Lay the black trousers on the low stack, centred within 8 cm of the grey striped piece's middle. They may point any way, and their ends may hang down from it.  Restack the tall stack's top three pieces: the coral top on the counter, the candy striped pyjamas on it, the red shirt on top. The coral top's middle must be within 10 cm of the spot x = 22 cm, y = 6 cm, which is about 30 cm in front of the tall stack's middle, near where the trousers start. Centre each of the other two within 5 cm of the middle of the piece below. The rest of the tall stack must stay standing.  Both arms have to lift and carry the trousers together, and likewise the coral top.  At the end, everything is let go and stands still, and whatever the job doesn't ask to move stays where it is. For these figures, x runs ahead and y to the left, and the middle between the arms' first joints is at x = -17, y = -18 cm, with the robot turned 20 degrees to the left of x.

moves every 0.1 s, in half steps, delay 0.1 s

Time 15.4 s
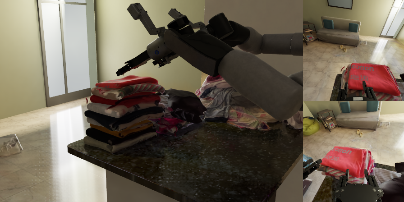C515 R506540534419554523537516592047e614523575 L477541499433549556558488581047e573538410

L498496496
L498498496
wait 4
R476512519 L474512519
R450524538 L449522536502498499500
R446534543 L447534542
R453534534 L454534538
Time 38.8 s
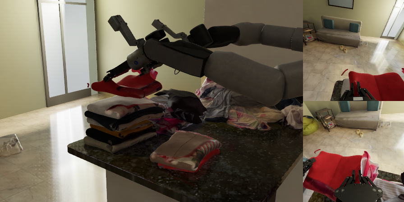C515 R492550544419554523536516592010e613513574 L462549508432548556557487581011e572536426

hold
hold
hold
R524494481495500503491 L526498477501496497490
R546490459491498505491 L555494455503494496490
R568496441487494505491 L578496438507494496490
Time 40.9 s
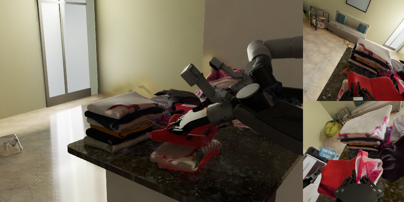C515 R539580503412546496522549584010e620532580 L516580461428545553540464584010e620569374

R511560492 L512560493
R507552496 L509552500
R502528499499498498522 L507532505501502497522
R502514495499498498522 L509518509503502496522
R502504495500498500518 L510508510503502496518
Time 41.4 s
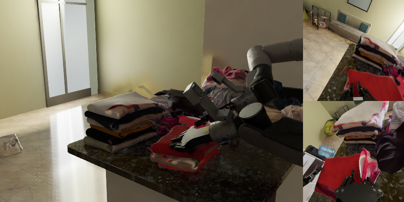C515 R541590502412547495522550584028e619537579 L517590459428545552539464585028e626571373

R501504497 L505504504
R501504497 L504504503
R504504498 L502504504
R503504496 L502502504
hold
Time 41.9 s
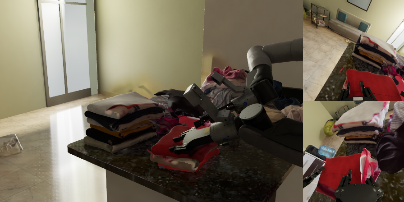C515 R541591502412547495521550584032e619537579 L518590459428545553539463584032e626571373

hold
hold
hold
R501470502500500500505 L500470500500500500505
R502440504500500500505 L499440498500500500505
R502418512499500503511 L490418490500500504511
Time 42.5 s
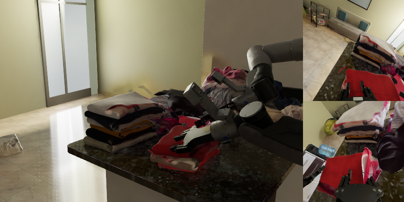C515 R542586501412547494521550584036e620535580 L519586460429547553538462584036e625570373

R506418520499500503509 L484414479500498504509
R511420528500502500514 L480416470500498504514
R513418534501502502510 L477414465498498505510
R507446521499502503506 L481446474497498504506
R501478511 L489474488e496502505
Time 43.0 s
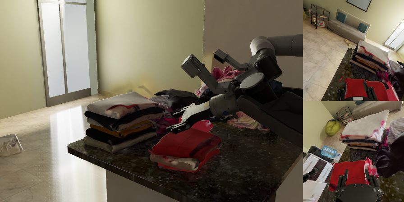C515 R544569507412546494521550584053e625527585 L515569455429546553539463584052e620568372

R502496504 L497494495e501506506
R502496504 L494494494
L496496493
L497496495
L498496496
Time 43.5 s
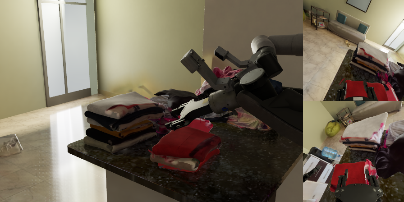C515 R544568507412547494521550584053e625526586 L515568455429546553539463584053e620568373

L498498496
hold
hold
hold
hold
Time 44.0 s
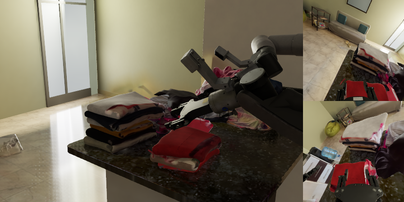C515 R544568507412547494521550584053e625526586 L515568454428546553539463584053e620568373

hold
hold
hold
hold
hold
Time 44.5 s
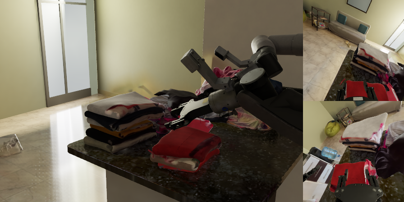C515 R544568507412547494521550584053e625526586 L515568454428546553539463584053e620568373

hold
hold
hold
hold
hold
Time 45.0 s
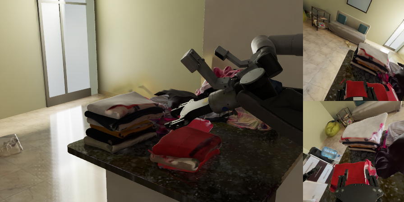C515 R544568507412547494521550584053e625526586 L515568454428546553539463584053e620568373

done
